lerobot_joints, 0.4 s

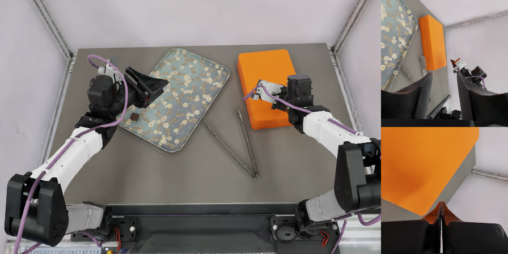R joints 7 84 47 -2 10 -67, 405 -316 132, 77 -7 -64, 59 -32 74, 0. L joints -13 73 46 15 25 -65, 363 118 265, 77 -61 -20, -6 -38 92, 44. Camera -166 6 951, 49 3 -87, 0 -100 -4
{"right_j1.pos": 6.9, "right_j2.pos": 83.8, "right_j3.pos": 47.4, "right_j4.pos": -2.3, "right_j5.pos": 9.6, "right_j6.pos": -67.4, "right_grip.pos": 0, "left_j1.pos": -13.3, "left_j2.pos": 72.6, "left_j3.pos": 45.8, "left_j4.pos": 15.0, "left_j5.pos": 24.8, "left_j6.pos": -65.1, "left_grip.pos": 47}

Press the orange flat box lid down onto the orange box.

{"right_j1.pos": 10.8, "right_j2.pos": 96.2, "right_j3.pos": 63.8, "right_j4.pos": -19.3, "right_j5.pos": 12.4, "right_j6.pos": -55.8, "right_grip.pos": 0, "left_j1.pos": -13.3, "left_j2.pos": 72.6, "left_j3.pos": 45.8, "left_j4.pos": 15.0, "left_j5.pos": 24.8, "left_j6.pos": -65.1, "left_grip.pos": 48}
